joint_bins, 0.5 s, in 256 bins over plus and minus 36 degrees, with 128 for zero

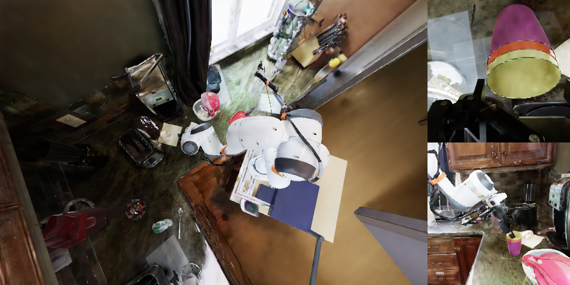R joints 25 -1 -21 -140 -57 148 99, 543 -22 109, 34 -40 -85, 76 65 0, 88. Camera 286 182 988, 8 -21 -97, -92 -38 0

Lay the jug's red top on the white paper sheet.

132 99 137 128 147 99 109 246
